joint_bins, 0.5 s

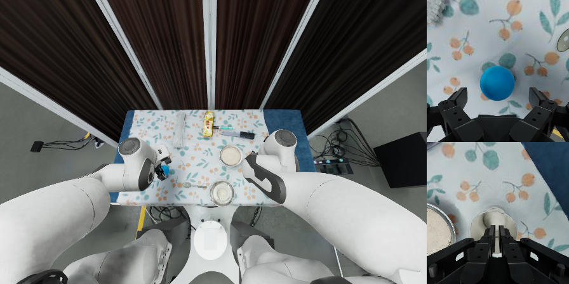R joints 8 -2 -9 -154 -2 152 -12, 411 -254 98, 0 -1 -100, -53 -85 1, 6. L joints 13 -8 -15 -164 -6 156 16, 357 250 85, 0 0 -100, -83 -56 0, 85. Camera 192 -28 881, 38 2 -92, 6 -100 0

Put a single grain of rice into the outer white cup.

128 138 128 128 131 138 126 0 128 128 128 128 128 128 128 254
